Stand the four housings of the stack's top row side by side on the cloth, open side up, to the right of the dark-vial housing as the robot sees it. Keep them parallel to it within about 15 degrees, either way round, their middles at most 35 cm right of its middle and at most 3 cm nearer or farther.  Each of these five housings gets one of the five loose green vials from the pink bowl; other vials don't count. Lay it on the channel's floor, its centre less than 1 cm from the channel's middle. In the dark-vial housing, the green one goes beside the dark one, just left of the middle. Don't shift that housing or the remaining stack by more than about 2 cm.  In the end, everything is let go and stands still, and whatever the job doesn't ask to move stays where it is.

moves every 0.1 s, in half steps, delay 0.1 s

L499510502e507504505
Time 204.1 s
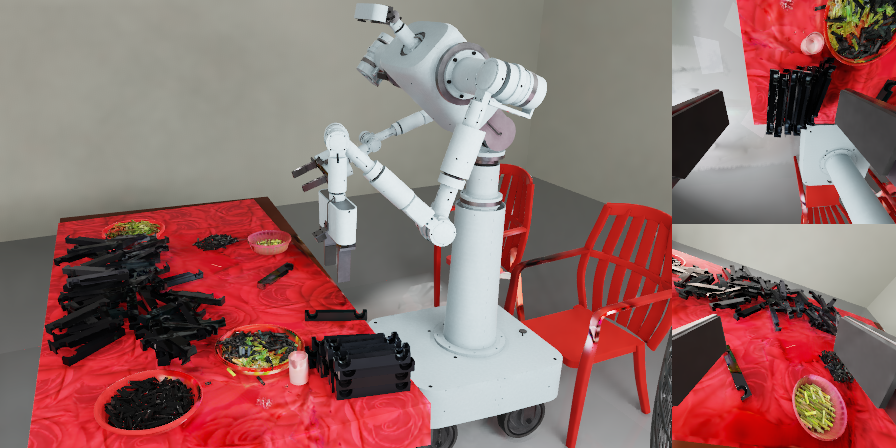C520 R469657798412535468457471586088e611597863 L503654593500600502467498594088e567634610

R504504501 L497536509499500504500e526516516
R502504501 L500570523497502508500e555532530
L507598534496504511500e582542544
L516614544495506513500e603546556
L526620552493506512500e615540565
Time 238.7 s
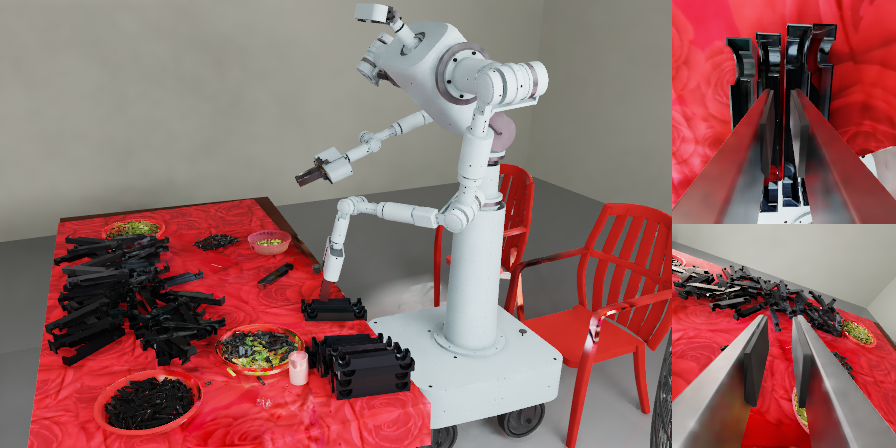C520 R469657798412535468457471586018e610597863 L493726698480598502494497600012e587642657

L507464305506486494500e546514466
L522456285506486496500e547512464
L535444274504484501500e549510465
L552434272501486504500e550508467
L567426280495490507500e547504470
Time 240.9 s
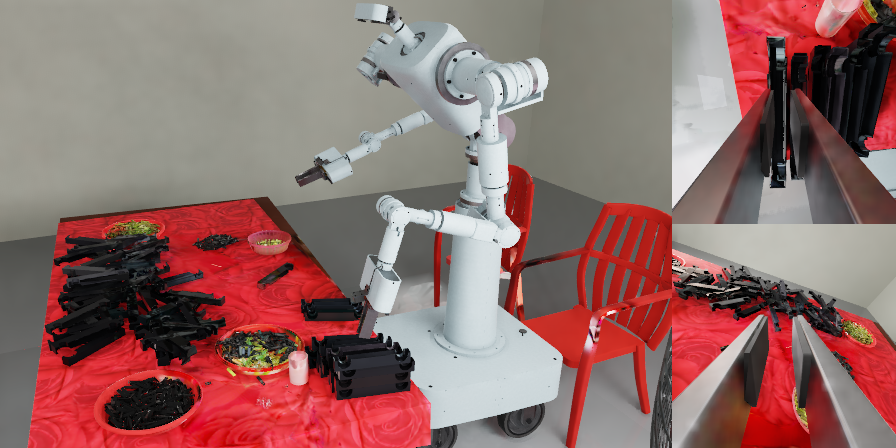C520 R469657798412535468457471586018e610597863 L520698594475597494478500598012e614645638

L502524501
L502524501
L502524501e514500484
L502524501498500499500e516500480
L503524497
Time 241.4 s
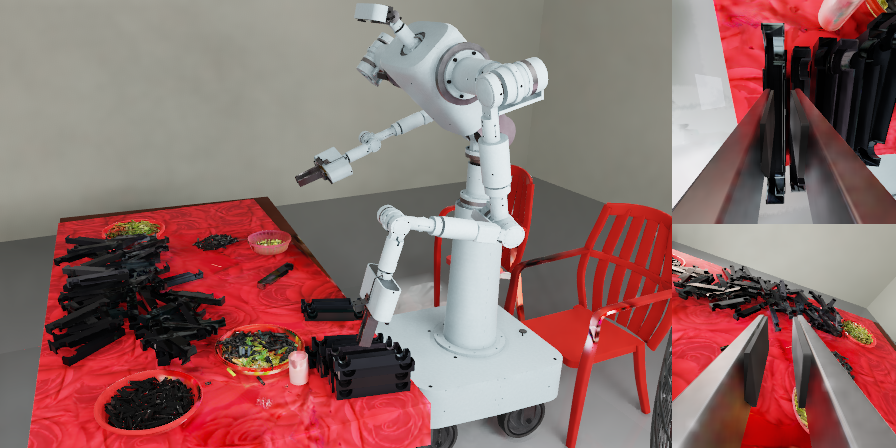C520 R469657798412535468457471586018e610597863 L520704595475597494478500597012e616645638

L502524501
L502524501
L502524501
L502524501
L502524501
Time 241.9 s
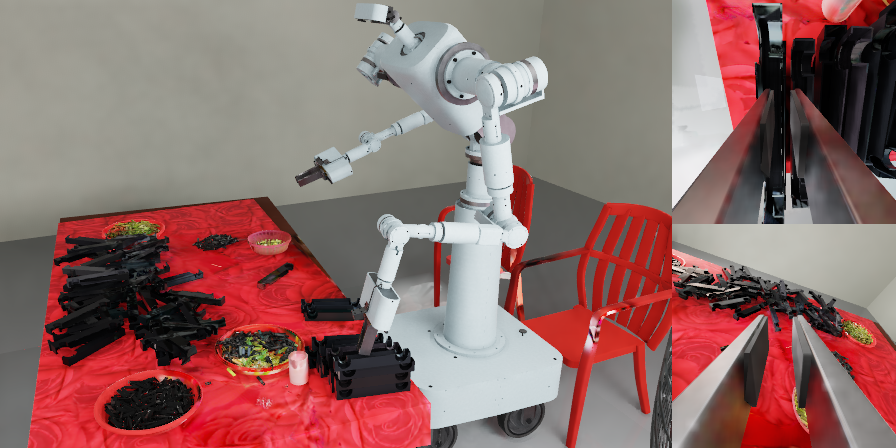C520 R469657798412535468457471586018e610597863 L520710595475597494478501598012e618645637

L502524501
L500516500e505500487
L500510500e503500486
L501504496501502498495
L502502501501500498495
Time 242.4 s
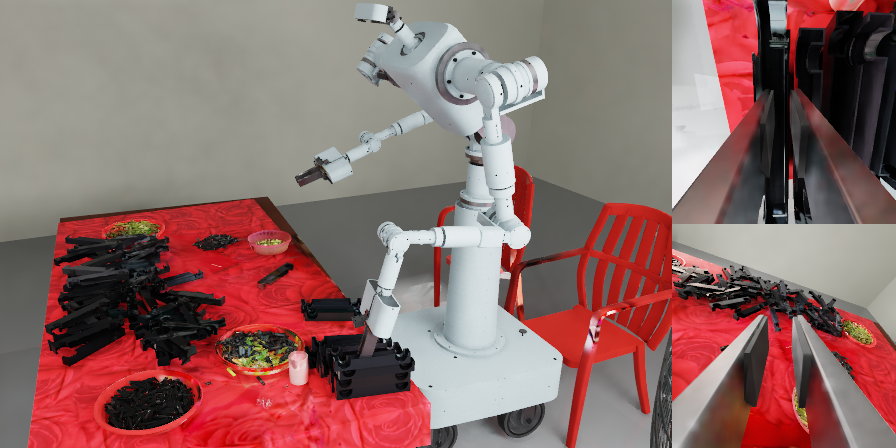C520 R469657798412535468457471586018e610597863 L520715595475597494478501598009e619645635

L500500500500500500495
L500500500500500500495
hold
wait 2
L500488500500500500506
L500476500
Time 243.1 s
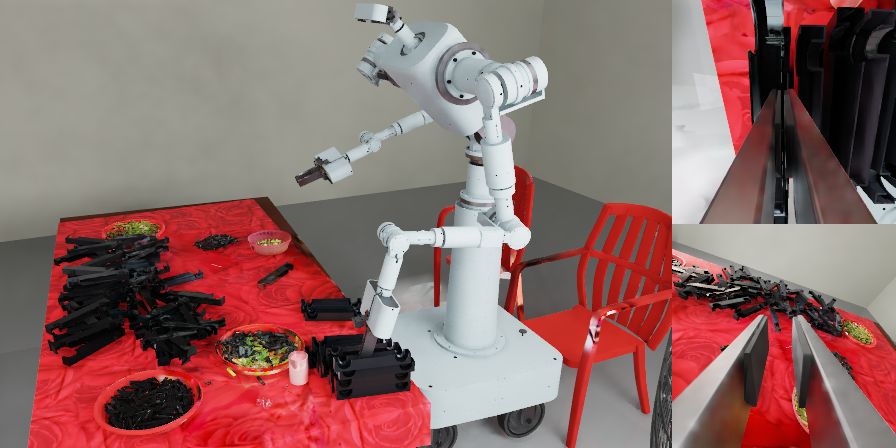C520 R469657798412535468457471586018e610597863 L521714595476597494478501598001e619645635

L498472499
L498472499
L498470499
L498470499
L498472499
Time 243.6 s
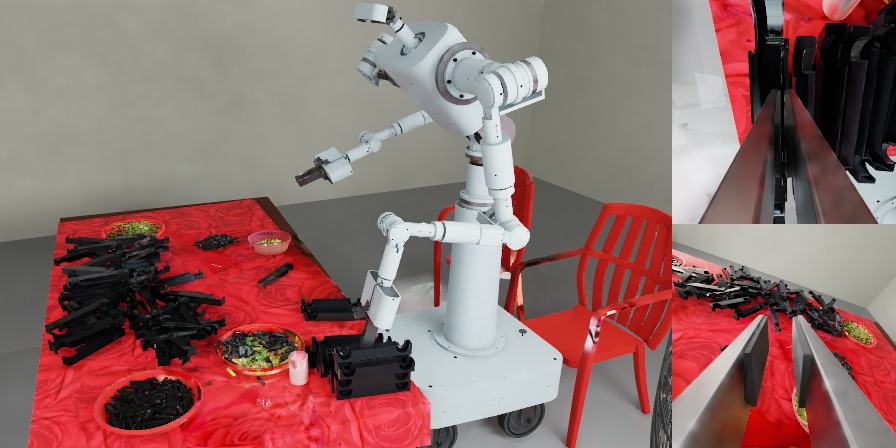C520 R469657798412535468457471586018e610597863 L521707595476597494478500598002e619645635

L498472499
L498478499
L498478499
L500474500
L498472499
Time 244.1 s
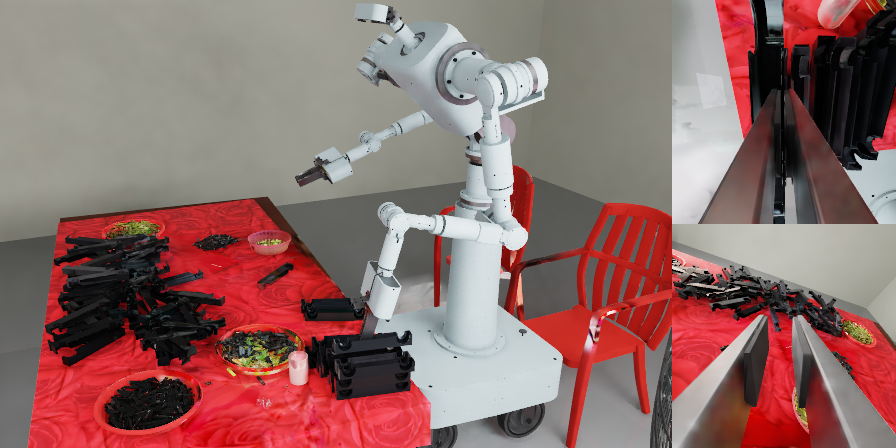C520 R469657798412535468457471586018e610597863 L521701595476597494478500598002e617645634

L498470499
L498470499
L498470499
L500472500
L498478499
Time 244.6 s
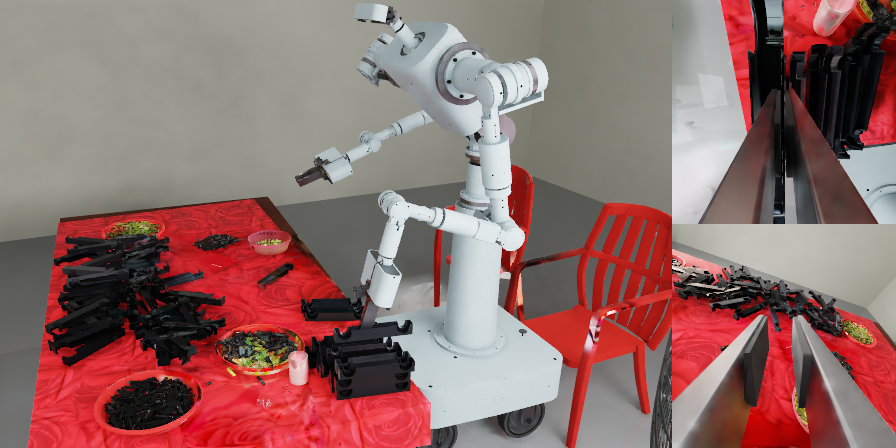C520 R469657798412535468457471586018e610597863 L521693595476597494478500598002e615645633

L498488499
hold
hold
hold
L493506508e499500502
L476520536504500499500e489502507
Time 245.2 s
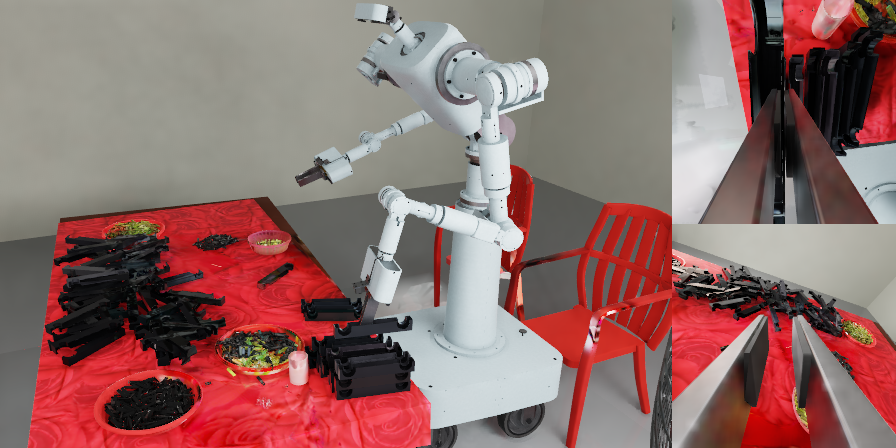C520 R469657798412535468457471586018e610597863 L520691595476597494478500598002e613646633

L455540577510502497500e477502511
L434554617512502496500e465502515
L424562651515504495500e455502520
L421566682515506495500e446502525
L424564704511508493500e439498529
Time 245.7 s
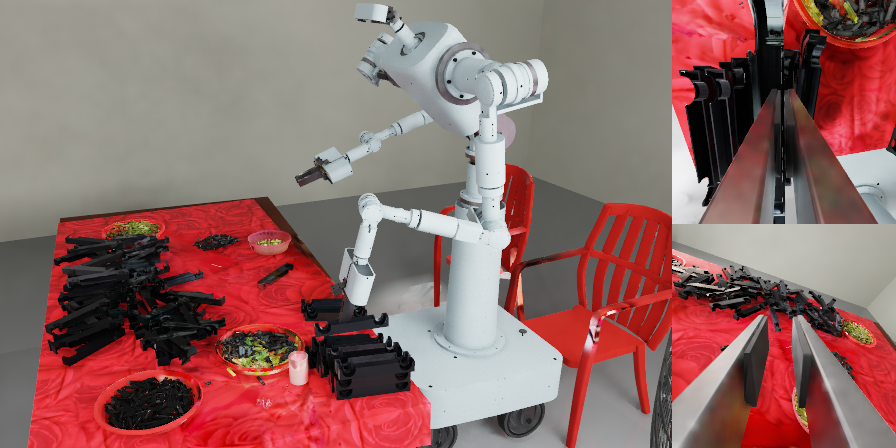C520 R469657798412535468457471586018e610597863 L506704623479598504479492597002e606646637

L434558723508510495500e433496531
L449550730506512496500e432492535
L468544724501514498500e431488537
L480536710496514501500e431486537
L493532689492514504500e435482538
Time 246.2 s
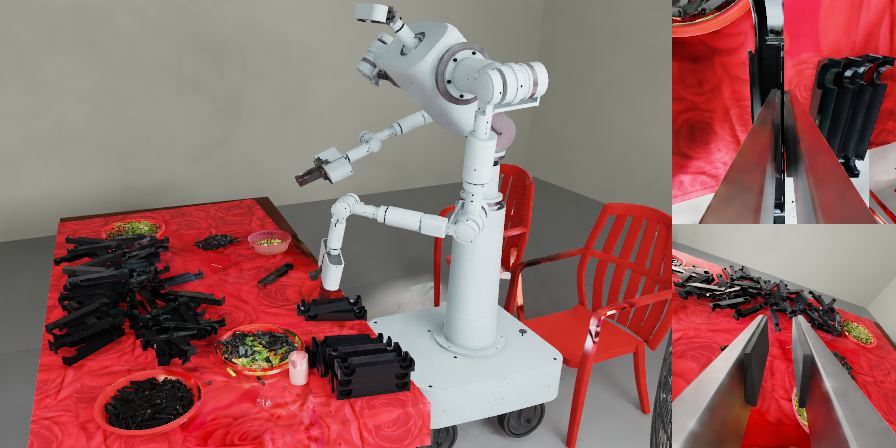C520 R469657798412535468457471586018e610597863 L493719680484598510487488598002e589644645

L501526662491514507500e442480537
L506524632490512509500e447480534
L505520604490510509500e455480531
L504516576493508508500e463482525
L503510552495506509500e475488516
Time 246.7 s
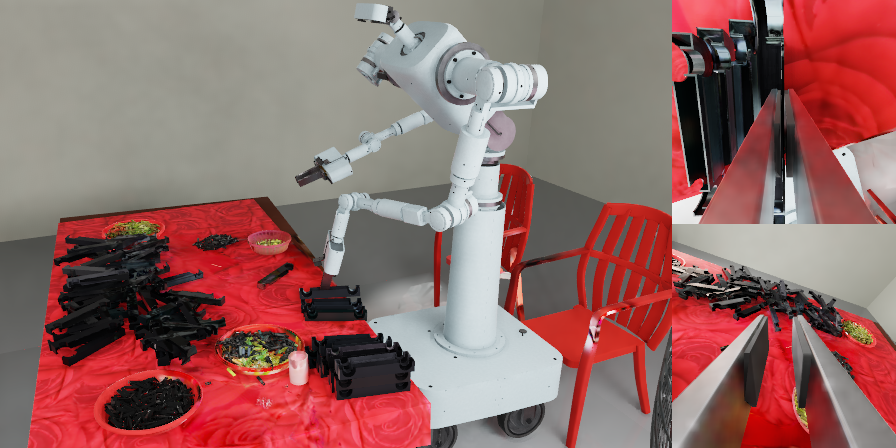C520 R469657798412535468457471586018e610597863 L493726717478597504496495600002e575640654

L501506528496504505500e486492510
L500502511e494496506
hold
hold
hold
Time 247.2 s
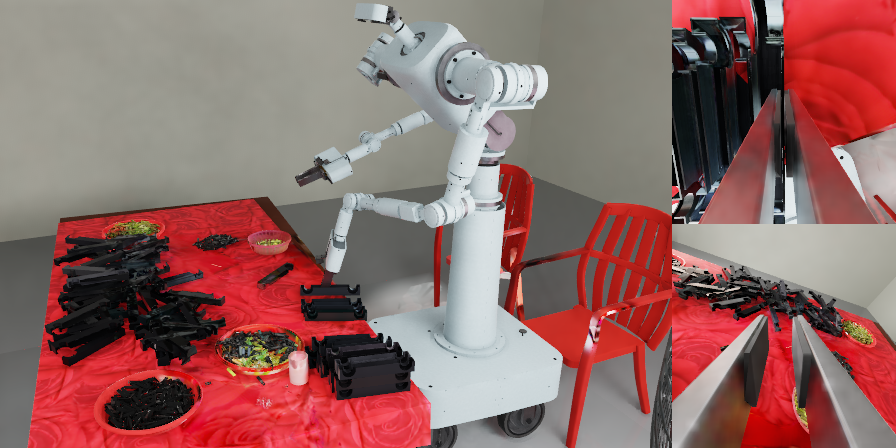C520 R469657798412535468457471586018e610597863 L494727722475597503499497600002e572638656

hold
L500510500
L499518497
L499520496e523502525
L499520496e531502532
L506524500
L503524497
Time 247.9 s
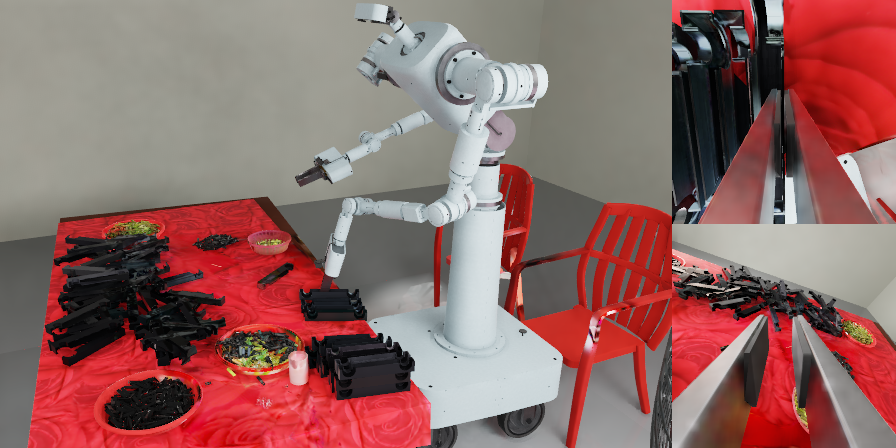C520 R469657798412535468457471586018e610597863 L493731721475597503499497600002e575639660

L501522496
L501520496e515500518
L499514496e516500521
L504510501
L502504501500500500514
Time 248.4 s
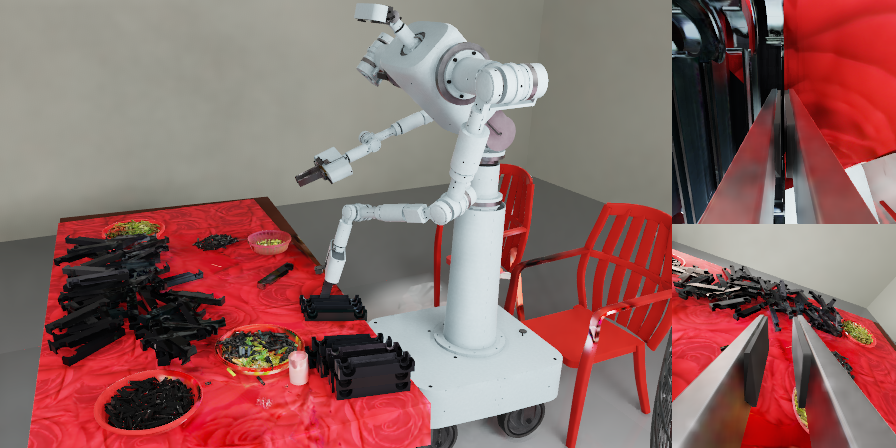C520 R469657798412535468457471586018e610597863 L493736721474597503499497600002e577638662

L502502501500500500510
hold
hold
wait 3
L500490500
L500480500
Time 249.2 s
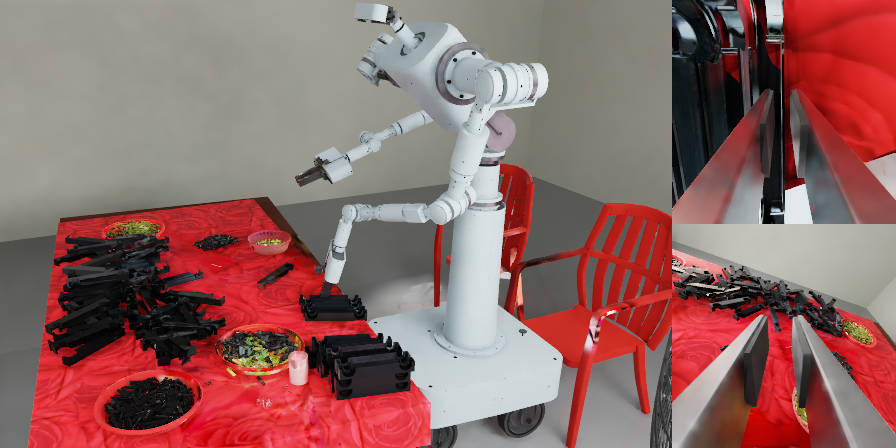C520 R469657798412535468457471586018e610597863 L493736721474597503499497600012e577638663

L500476500
L500478500
L500478500
L500478500e512500509
L500476500499500502540e513500511
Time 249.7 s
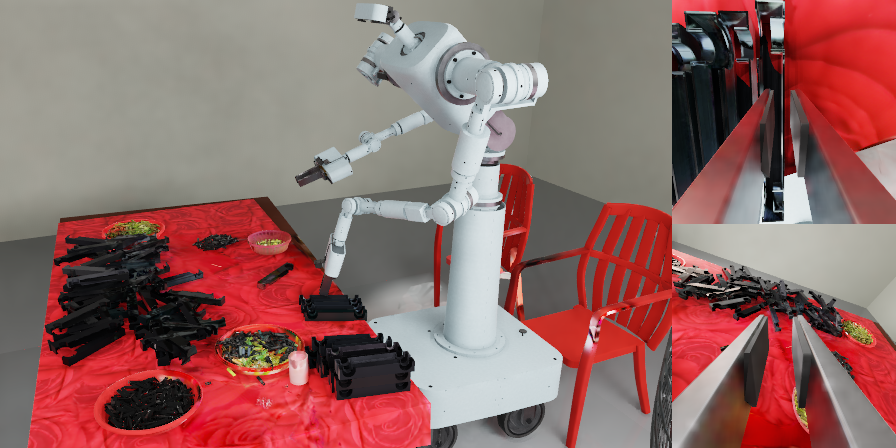C520 R469657798412535468457471586018e610597863 L493730721474597503499497600012e579639663

L503478499500500500540
L501486503500500500540
L499496502500500500539
L500500500500500500524
L500500500500500500505
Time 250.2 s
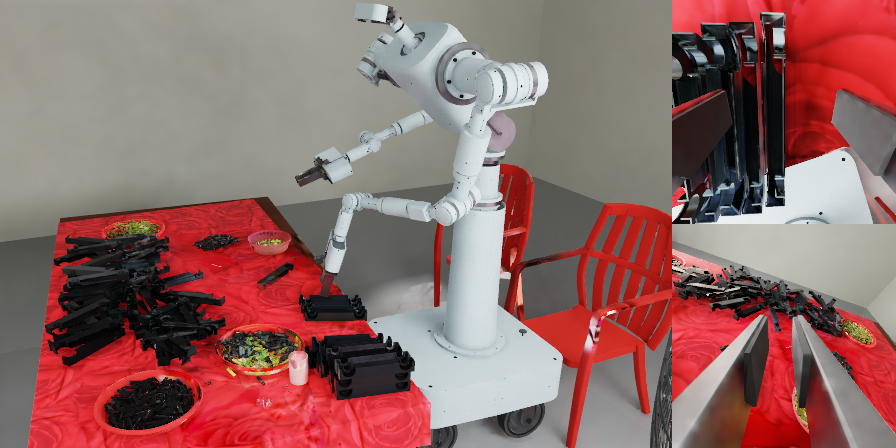C520 R469657798412535468457471586018e610597863 L493727720474597503499497600085e581639663

hold
hold
L498498489e503500499
L494492457501496496500e512506491
L493484414502492490500e521510484
L492480369502488488500e530514475
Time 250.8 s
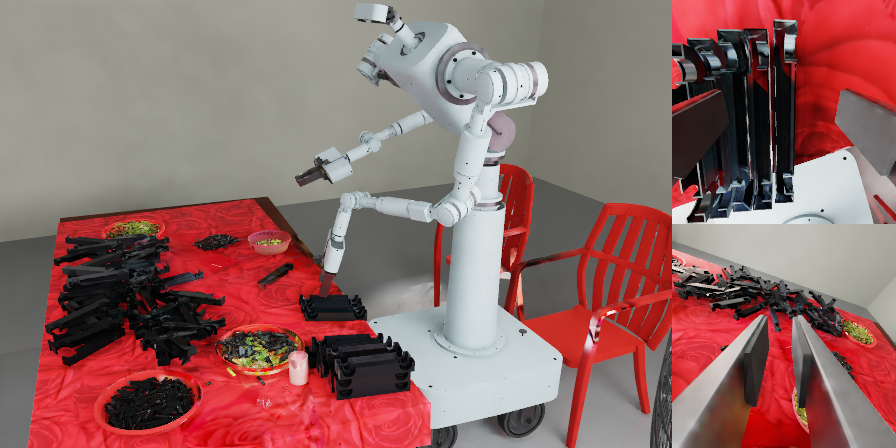C520 R469657798412535468457471586018e610597863 L492725715476597503498496600088e583640662

L496474328504486489500e541516468
L511470293503486491500e551518465
L529462268501484492500e553516464
L552456257498484493500e553512466
L567448263497486497500e552510468
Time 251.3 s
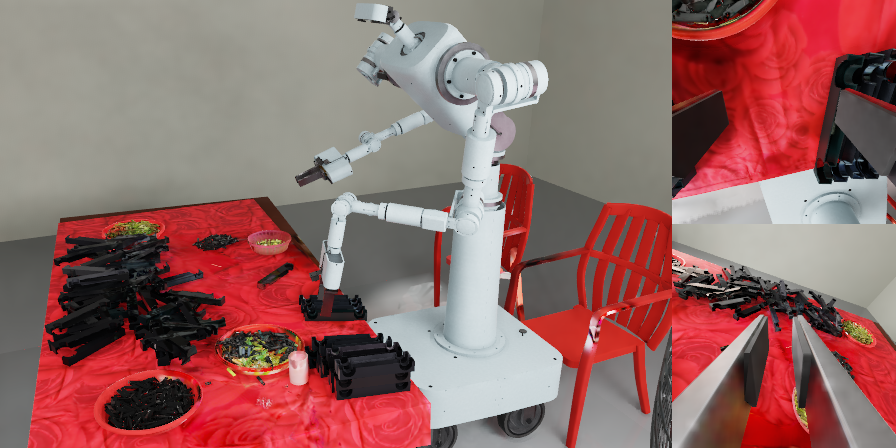C520 R469657798412535468457471586018e610597863 L495716664485599502486496599088e593644654

L579446286496488499500e546506472
L580446320494492498500e538504478
L567456367494494500500e528502482
L540472423e519502490
L517490472e508500496
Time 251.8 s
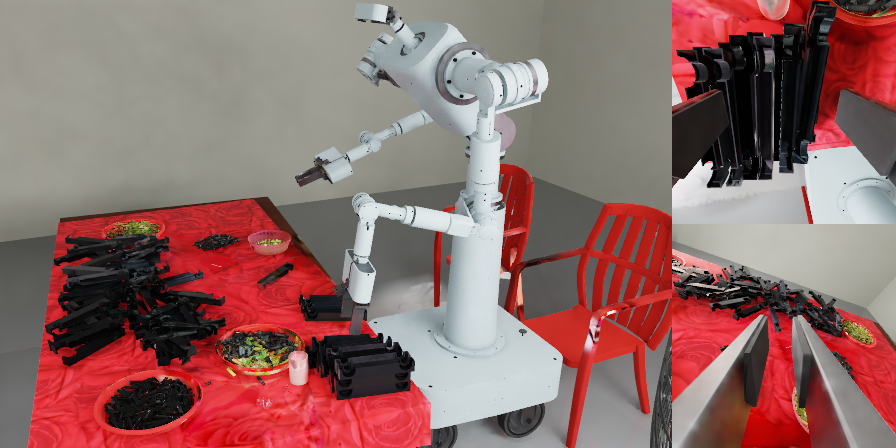C520 R469657798412535468457471586018e610597863 L513704618487599497479500598088e604645649

L502498494
hold
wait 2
R499506504e498502499
R491522512498504493500e492512499
R481546523497510486500e484524496
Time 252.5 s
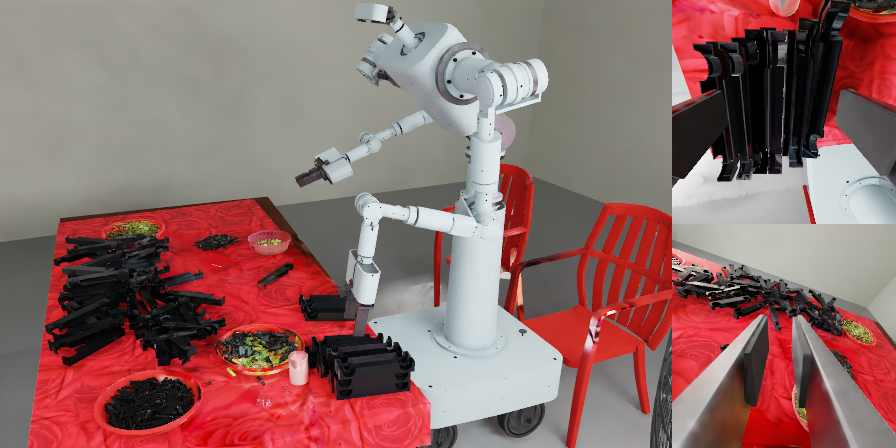C520 R469658798412536469458472586018e610598863 L515703616487599497478500598088e605645648

R471564532495514483500e474538495
R465580545495518479500e463548495
R459592553493522472500e453556494
R453602560490526469500e446562491
R451604565488532468500e436566490
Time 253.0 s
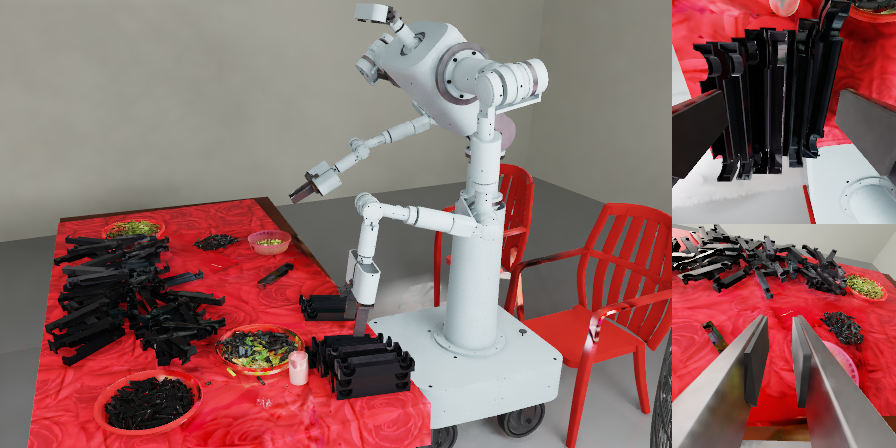C520 R461680810418554480468485594018e601609861 L515703616487599497478500598088e605645648

R451604570489538466500e428566487
R453600570487540466500e421566484
R454594568485542465500e412564483
R460586564483546464500e407560481
R463572555483548464500e403554480
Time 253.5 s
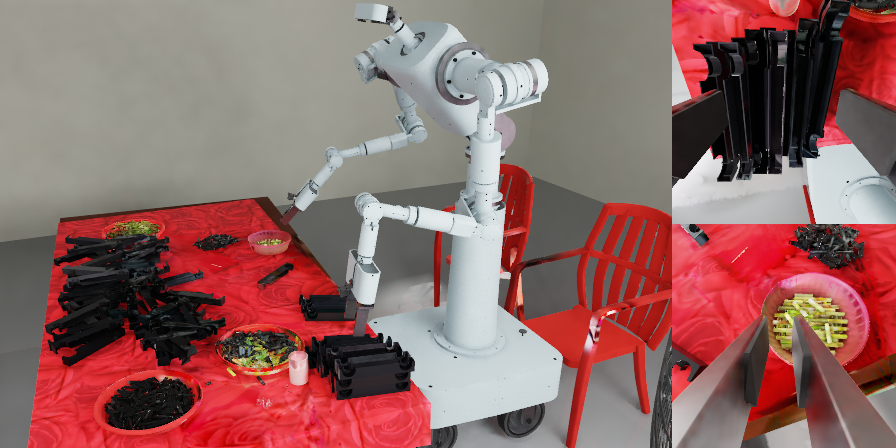C520 R451708828437578499503503600018e581625857 L515703616487599497478500598088e605645648

R469560544483548464500e399548479
R474546535482548466500e399540479
R479532524484548467500e401532479
R482518515486546467500e403526480
R483506505485542471500e409520480
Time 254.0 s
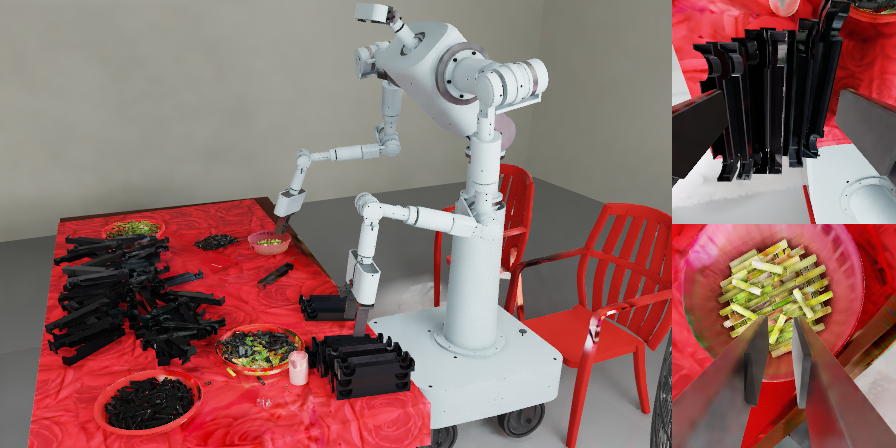C520 R447722839470595508549509587018e556636852 L515703616487599497478500598088e605645648

R489498496486536474500e419512482
R492492493487532476500e427508484
R493488489490528480500e437504486
R495486490492522482500e449502488
R495488492494516487500e461500490
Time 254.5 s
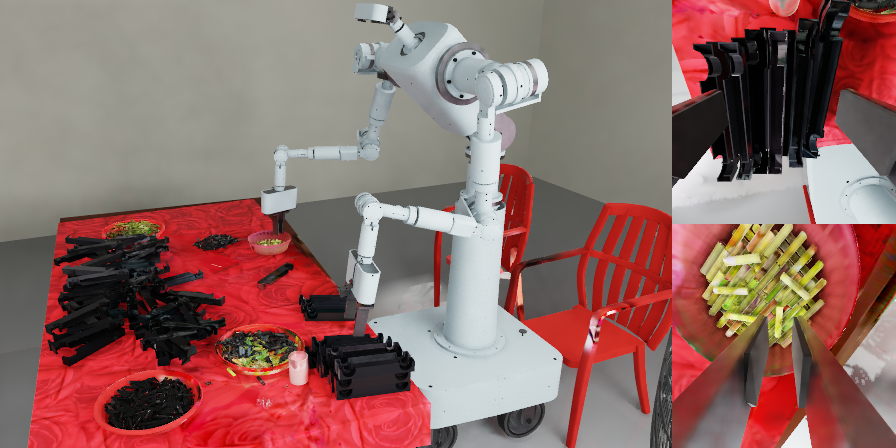C520 R446722838495600502575502566018e538639848 L515703616487599497478500598088e605645648

R496492494498508495500e479500494
R497496497e492500499
hold
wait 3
R501510498
R501518498
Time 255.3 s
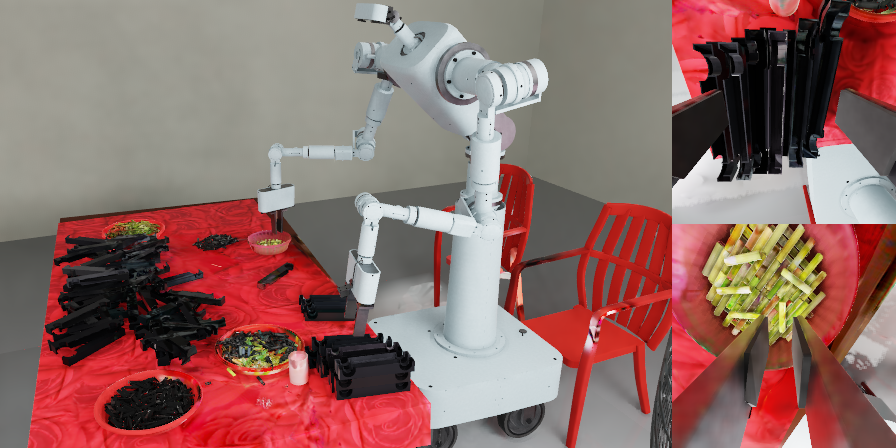C520 R445720837499600500578501562018e533639847 L515703616487599497478500598088e605645648

R503522499
R503522499
R503512499
R503512499
R501516498499500497500
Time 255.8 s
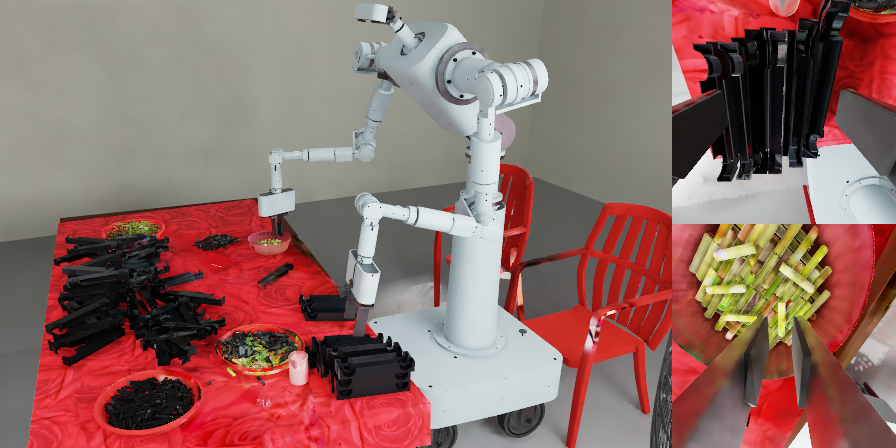C520 R446725836499600500579501562018e533639846 L515703616487599497478500598088e605645648

R501514498
R500512500
R500512500
R501512498
R501510498
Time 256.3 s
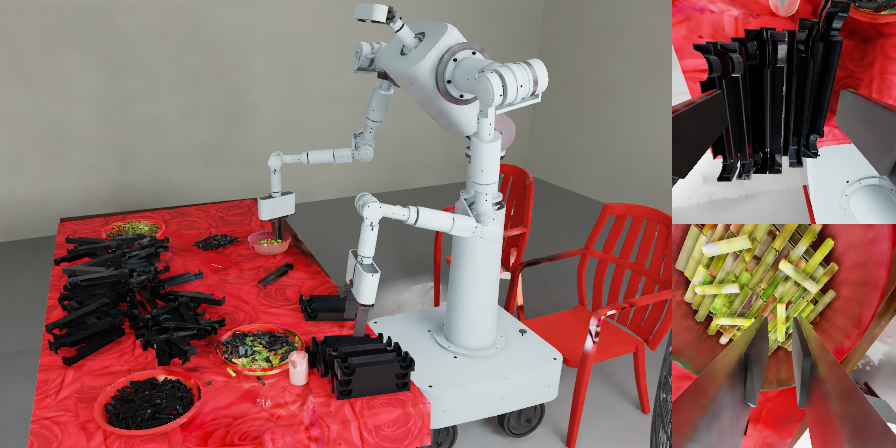C520 R446728836500600499579500562018e532640845 L515703616487599497478500598088e605645648

R502510501
R500510500
R500508500
R500508500
R500508500
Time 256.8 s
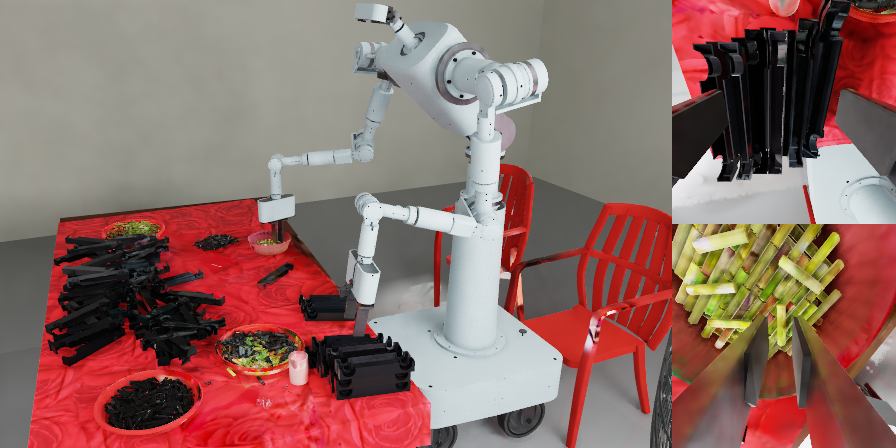C520 R446731836500600499579500562018e532640845 L515703616487599497478500598088e605645648

R501506498
R501504498
R500506500
R500508500
R500508500
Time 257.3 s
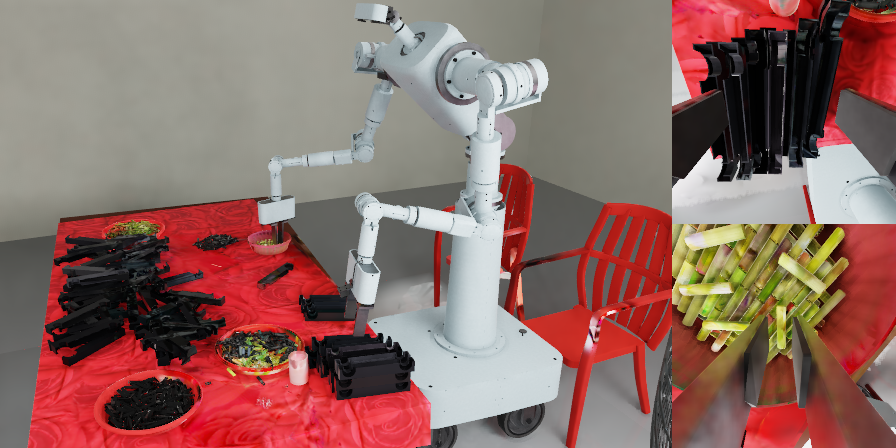C520 R446732836500600499579500562018e532640844 L515703616487599497478500598088e605645648

R500508500
R500506500
R500506500
R500508500
R500504500500500500495
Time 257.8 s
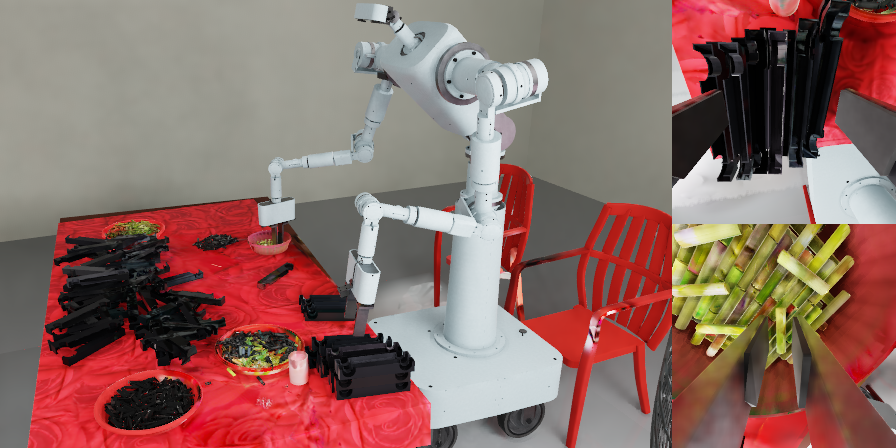C520 R446734836500600499579500562018e532640844 L515703616487599497478500598088e605645648

R500502500500500500495
R500500500500500500495
R500500500500500500495
R500500500500500500495
R500500500500500500495
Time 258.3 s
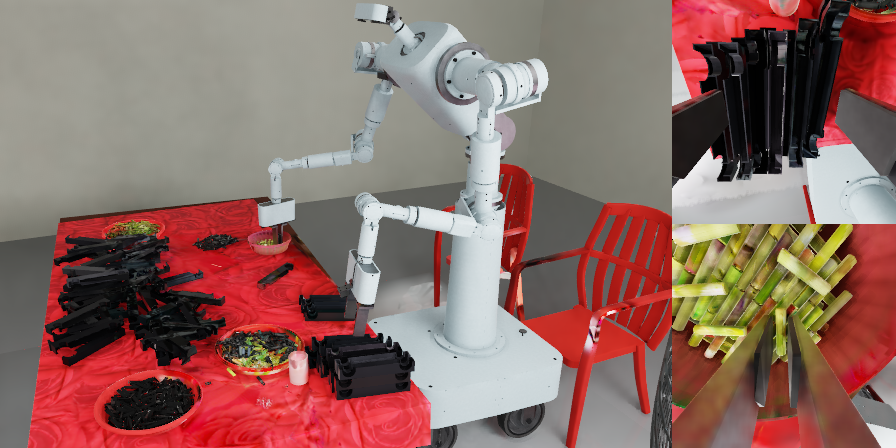C520 R446735836500600499579500561009e532640844 L515703616487599497478500598088e605645648

R500500500500500500495
R500500500500500500495
R500500500500500500495
R500500500500500500495
R500500500500500500507
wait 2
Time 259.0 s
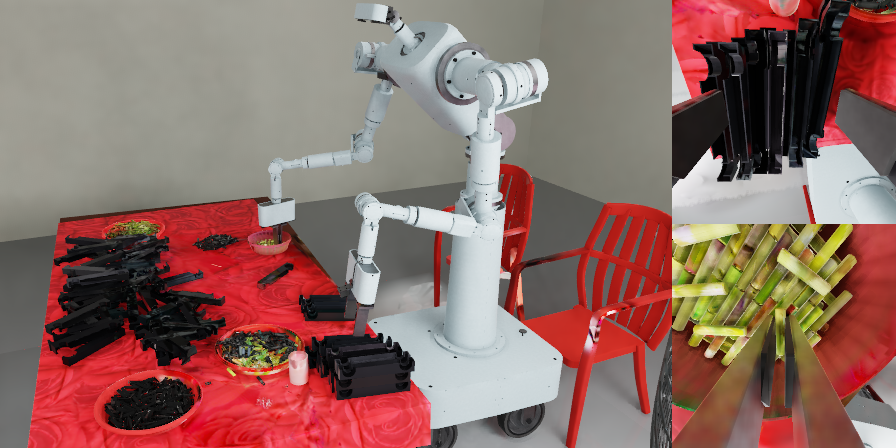C520 R446735836500600499579500561006e532640844 L515703616487599497478500598088e605645648

hold
hold
R501486492e503500499
R503452469499498497500e501502496
R504414446497494497500e499502496
R512390436497492497500e499502496
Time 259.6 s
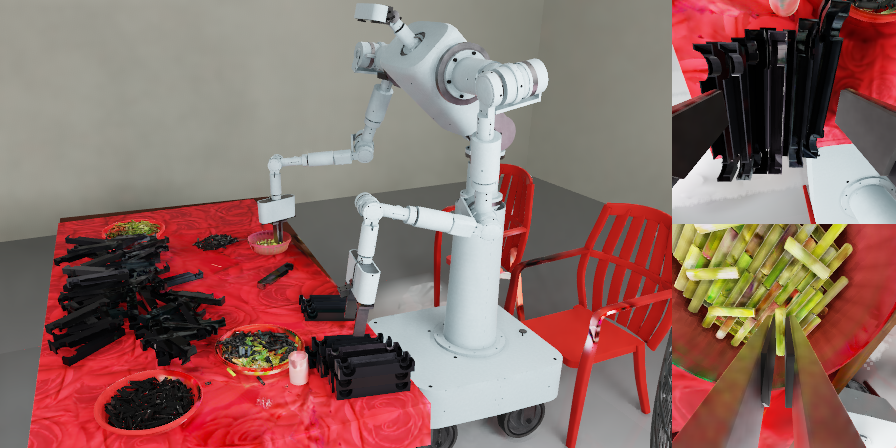C520 R447728832502600499578499563006e532640843 L515703616487599497478500598088e605645648

R522386438498492495500e498502495
R525402449499492496500e498502495
R515436469e499500497
R507476488e503500499
R503496499
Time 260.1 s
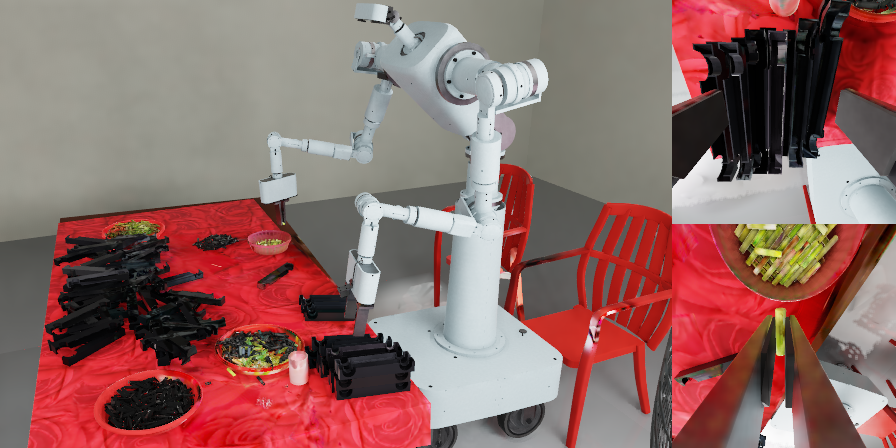C520 R452705820505600498574498567006e531641842 L515703616487599497478500598088e605645648

R500500500
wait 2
R507512479499496497500e502504490
R523544423496490494500e503512456
R547578345495482490500e505522415
R576594272495470485500e505524374
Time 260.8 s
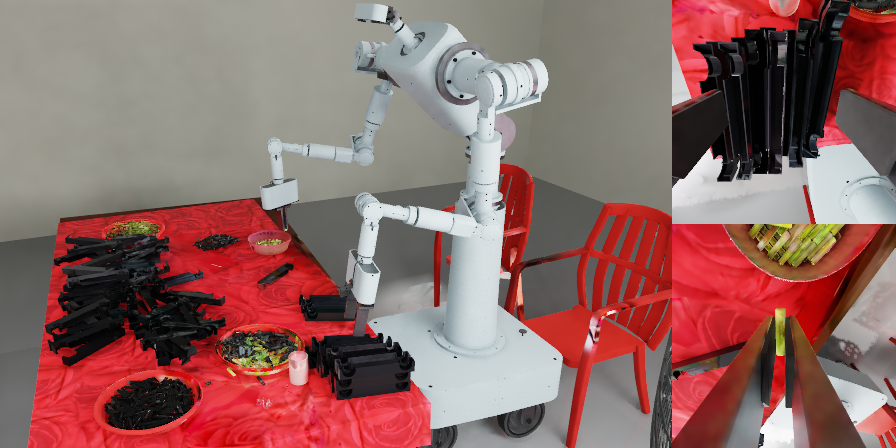C520 R455711809508600497571496570006e532642835 L515703616487599497478500598088e605645648

R599588219494458487500e506518347
R615568188494448494500e510506331
R570530313497468497500e507498398
R573508316497464503500e508490396
R600502260498448512500e515478365
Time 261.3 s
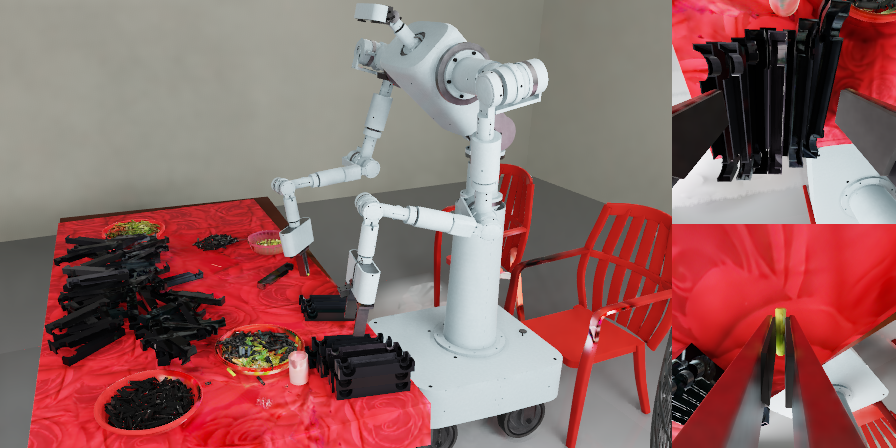C520 R478728747516599499542495590006e534644801 L515703616487599497478500598088e605645648

R619478228495440515500e522466351
R594464281497448520500e520462375
R569462338497460520500e516466408
R541472404498476512500e511478446
R515490465499490504500e505492481
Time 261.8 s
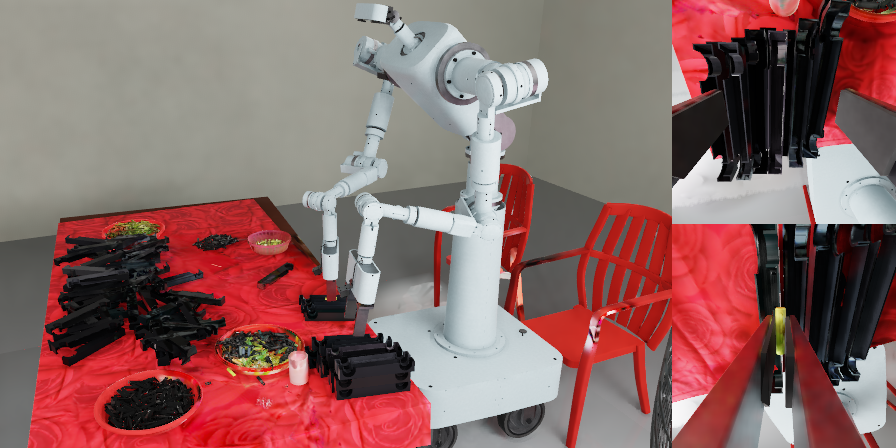C520 R501723694501600500501500600006e538637773 L515703616487599497478500598088e605645648

R502498494
hold
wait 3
R503506499
R507512498
R507512498
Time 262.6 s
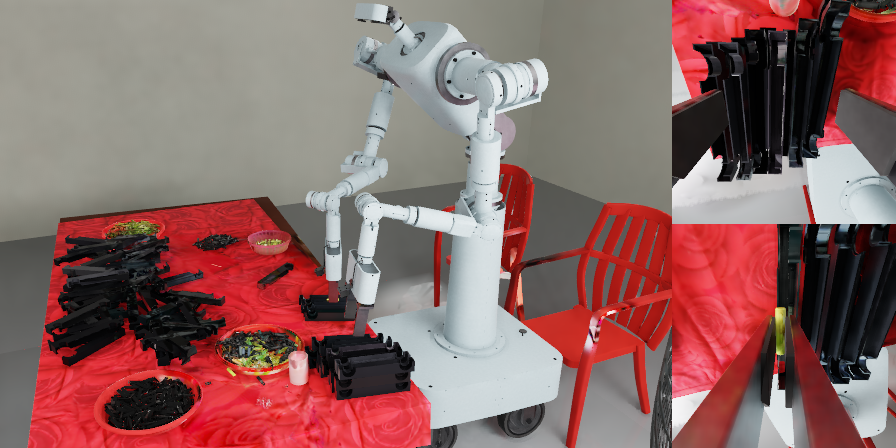C520 R501723691500600499499501600006e539636771 L515703616487599497478500598088e605645648

R506512500500502500500
R506512500
R506510500
R504506499
R503508499
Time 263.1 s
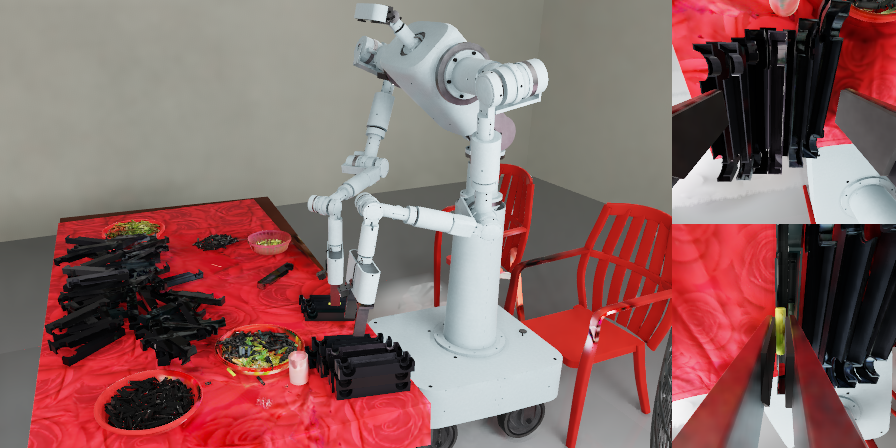C520 R503726691500600499499501600006e539636771 L515703616487599497478500598088e605645648

R504510501
R504508501
R503508499
R503508499
R502508501
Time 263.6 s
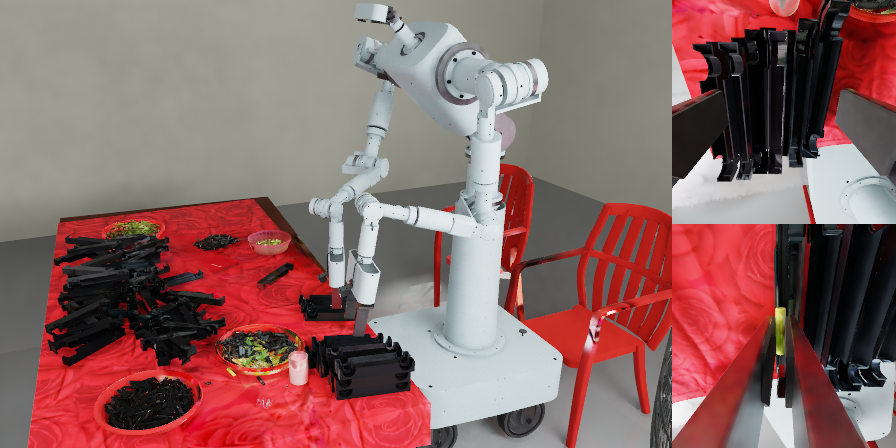C520 R504728691500600499499501600006e540636771 L515703616487599497478500598088e605645648

R502508501
R500508500
R500508500
R502508501
R500504500
